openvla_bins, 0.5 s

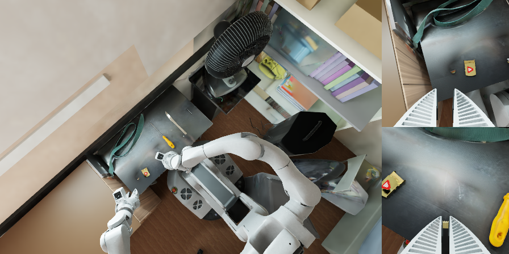R -167 197 1269, -38 6 92, 31 -93 19, 11. L -320 361 1104, -14 -7 99, 89 -44 10, 28. Camera 1300, 0 -21 -98

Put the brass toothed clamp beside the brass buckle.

113 140 125 128 123 116 23 128 128 128 128 128 128 62
